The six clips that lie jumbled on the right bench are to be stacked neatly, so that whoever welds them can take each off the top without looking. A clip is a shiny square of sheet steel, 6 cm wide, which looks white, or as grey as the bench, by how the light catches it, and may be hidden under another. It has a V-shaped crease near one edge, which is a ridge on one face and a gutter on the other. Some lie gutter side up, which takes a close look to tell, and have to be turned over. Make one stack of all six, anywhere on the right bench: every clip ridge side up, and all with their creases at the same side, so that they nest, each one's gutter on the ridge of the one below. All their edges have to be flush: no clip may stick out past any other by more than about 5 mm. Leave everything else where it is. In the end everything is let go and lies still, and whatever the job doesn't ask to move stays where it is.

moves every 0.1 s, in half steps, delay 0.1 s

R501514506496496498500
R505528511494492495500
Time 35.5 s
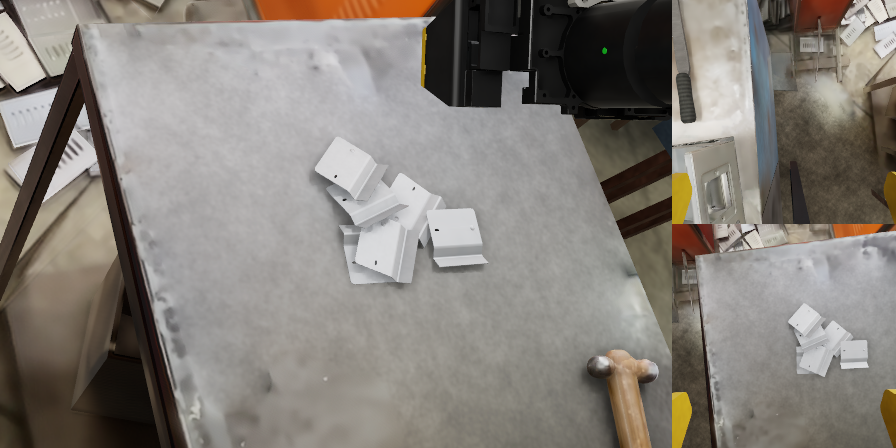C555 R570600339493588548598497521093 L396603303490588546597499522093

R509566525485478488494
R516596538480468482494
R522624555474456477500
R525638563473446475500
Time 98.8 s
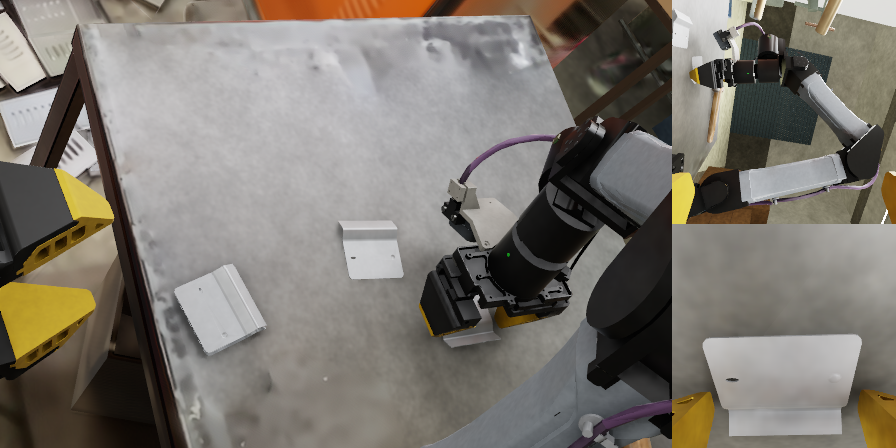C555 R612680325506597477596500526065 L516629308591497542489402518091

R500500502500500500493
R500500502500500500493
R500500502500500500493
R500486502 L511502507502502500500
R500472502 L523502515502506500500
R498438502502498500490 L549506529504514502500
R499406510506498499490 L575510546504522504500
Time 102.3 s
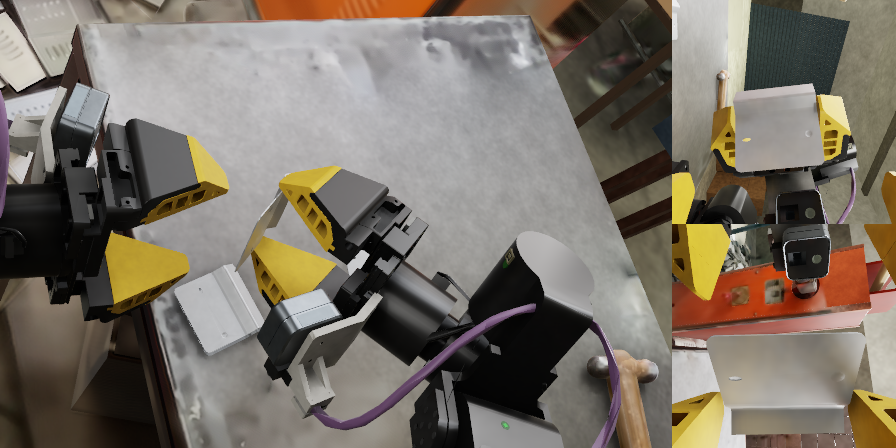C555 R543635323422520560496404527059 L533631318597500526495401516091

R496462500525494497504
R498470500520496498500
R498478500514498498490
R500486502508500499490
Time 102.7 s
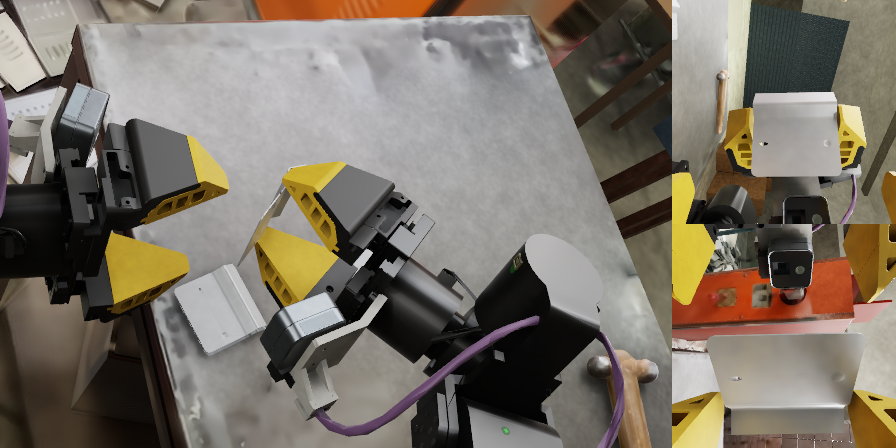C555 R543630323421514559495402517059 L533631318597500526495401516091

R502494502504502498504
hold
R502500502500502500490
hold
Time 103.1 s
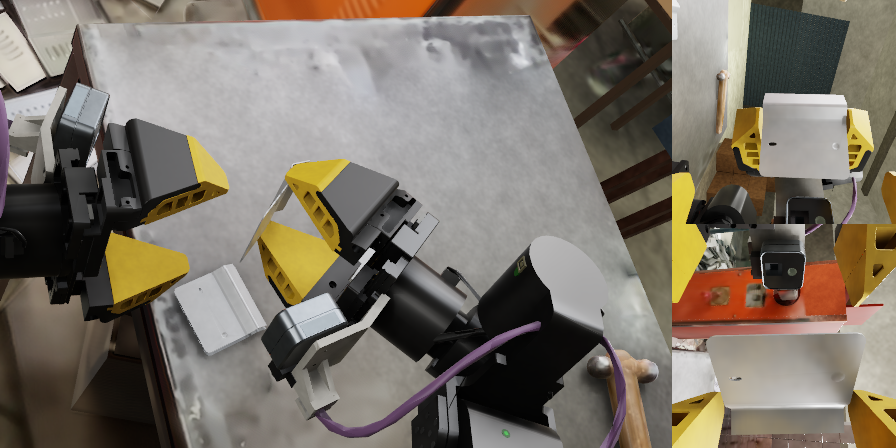C555 R543630323421513560494401514059 L533631318597500526495401516091

R502500502498502500504 L513490505502498498500
L527484509504496496500
R500500502498502500490 L541478510504496496500
R500502502 L547480509504494498500
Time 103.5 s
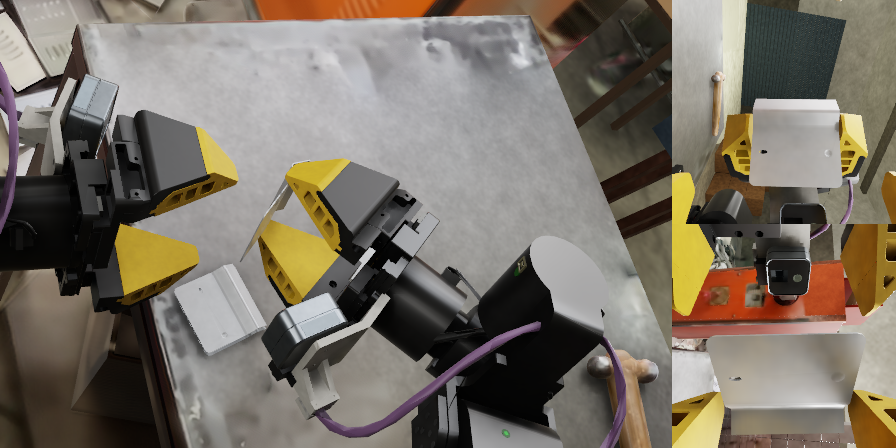C555 R543629323421513560494401514059 L534629319597497526493401514091

R502500502498502500504 L544494499502494502500
R504502502 L537508492500494504500
R504502502498502500490 L521518496497494506500
R504502502 L510520501495492506500
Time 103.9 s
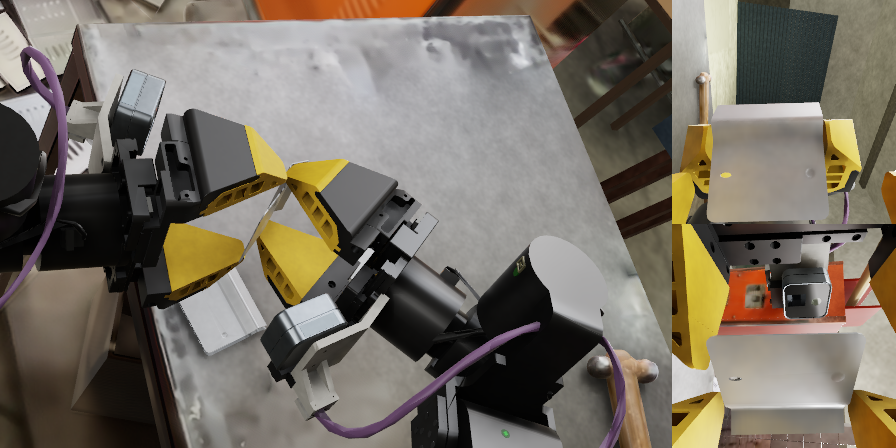C555 R542629322420513559494401514059 L541626318597495525492401511091

R502502502498502500504 L506514505496492504500
L504508504498494502500
R502502502498502500490 L504508502
L504506500
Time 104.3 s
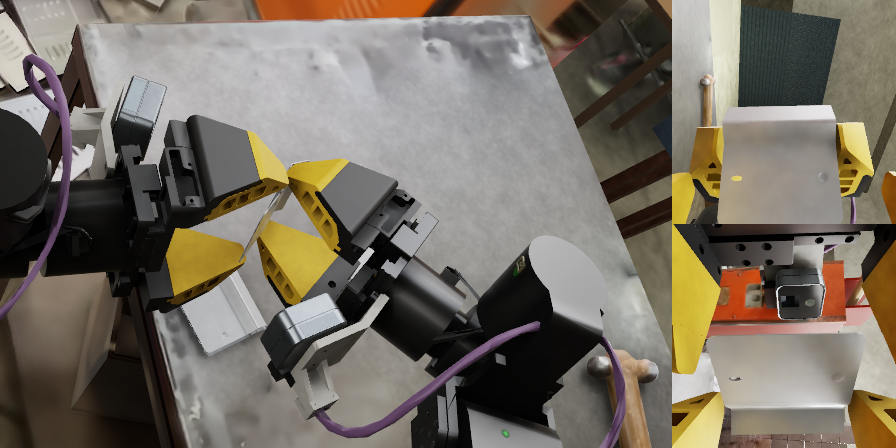C555 R543630323421513560494401514059 L541627319596496527492401512091

R502500502500500500504 L504504500
L504504498
R500498500500500500490
hold
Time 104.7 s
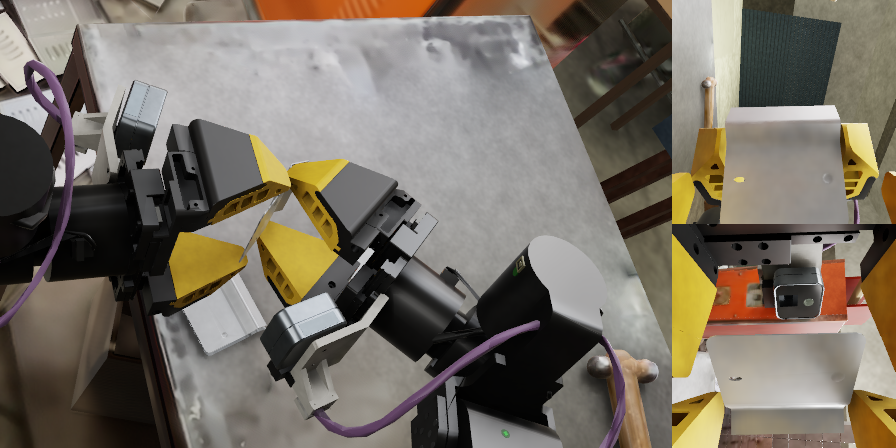C555 R543630323421513560494401515059 L542627319596496528493401512091

R500498500500500500504
hold
R500500500500500500490
hold
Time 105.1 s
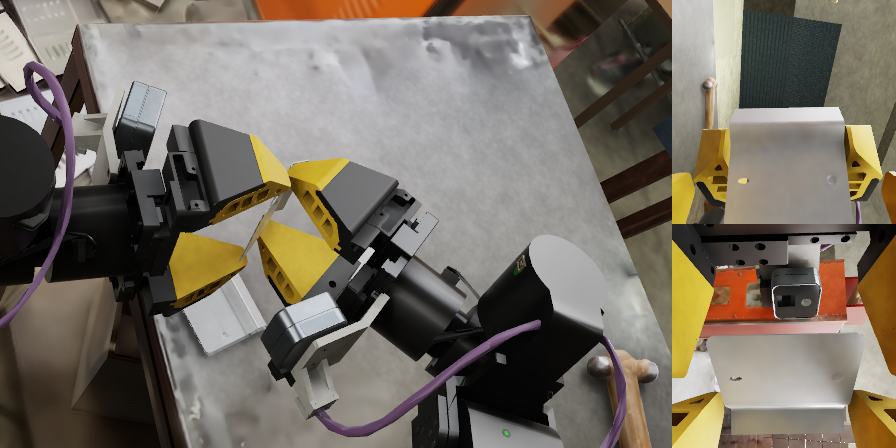C555 R543630323421513560494401515059 L542628319596497528493401512091

R500500500500500500504
L500498500500500500461
R500500500500500500490 L500498500500500500461
L500498500500500500479
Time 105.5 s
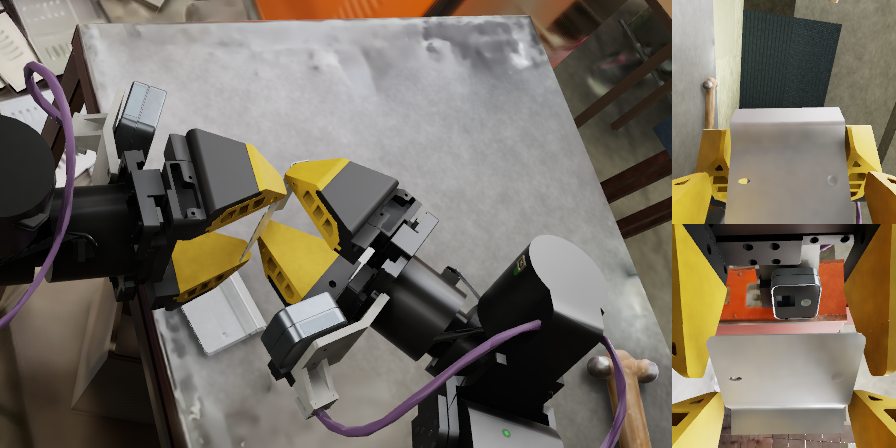C555 R543629323421513560494401515059 L542628319596497528493401512059

R500500500500500500504 L500498500500500500493
L500498500500500500493
R500500500500500500490 L500498500500500500493
R500500500500500500523
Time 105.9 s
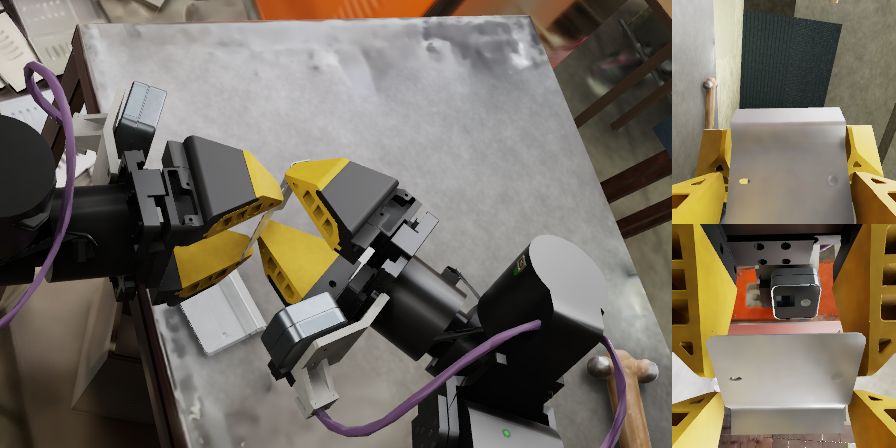C555 R543629323421513560494401515059 L542628319596497528493401512059

R500500500500500500523
R513498491500500500516
R526496483
R538508488477510508500 L500496500
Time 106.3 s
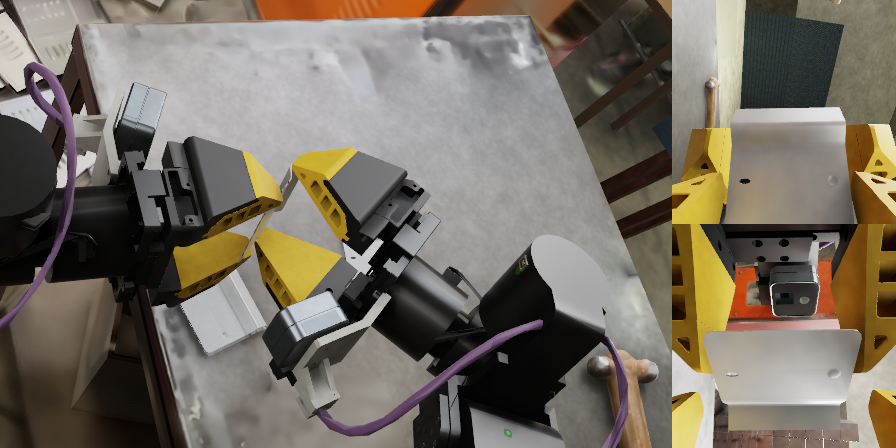C555 R544630323422514561494401515081 L542628319596498528494401513059

R537520490456514515500 L500494500
R538542504427526526500 L500504500509498507490
R542562517406536534500 L500512498516498516490
R547574527393550537500 L500536498534494536504
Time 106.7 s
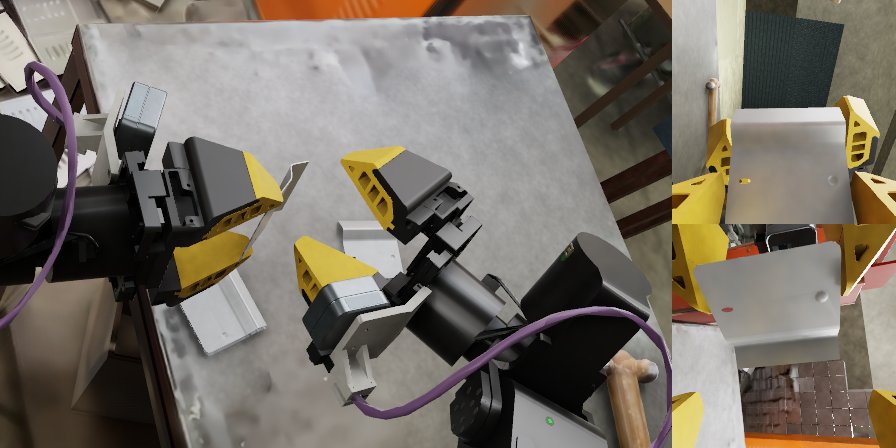C555 R553632325430525567505408539081 L542629319596499529496401510059

R555578532387560536500 L500550498550492554500
R561576535388568530500 L500562496569496572490
R562576537390574528500 L498564496581500583490
R565576535393578523500 L496560498589510592504
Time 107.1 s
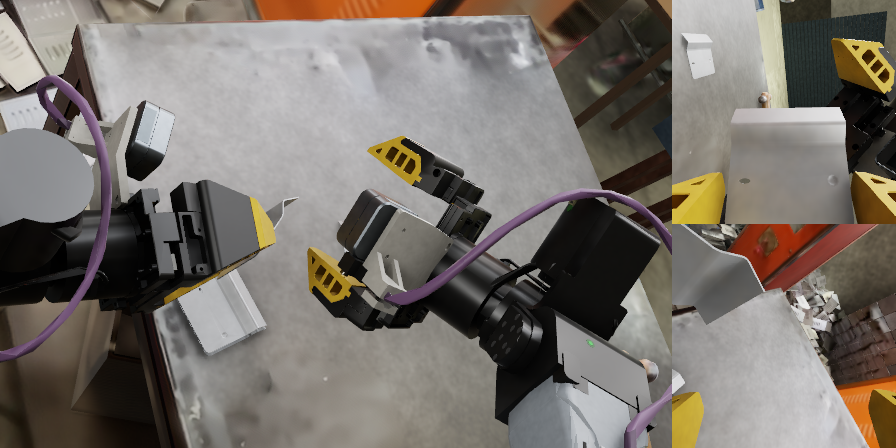C555 R562642333445552565535443574081 L543642318592521532527405485059

R561576533398580517500 L492558499590518596500
R563574531402584510500 L488558499588530600490
R563572529405588504500 L484566498583538604490
R565574527408590498500 L480580496575546605504
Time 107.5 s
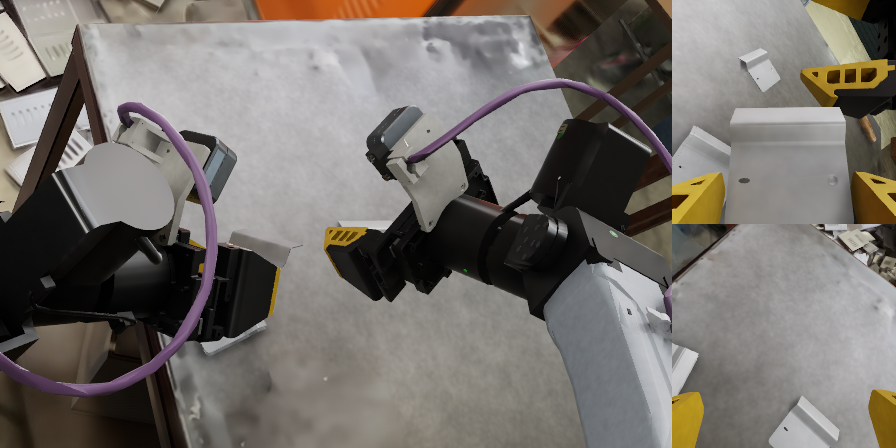C555 R571652340463579550566484574081 L546648318582545536558440444059

R568574523413592490500 L476598495567550606500
R566572519419590483500 L473614491550546596490
R565570515424588478500 L467616488537538583490
R554566506436574477500 L469598489522526557504
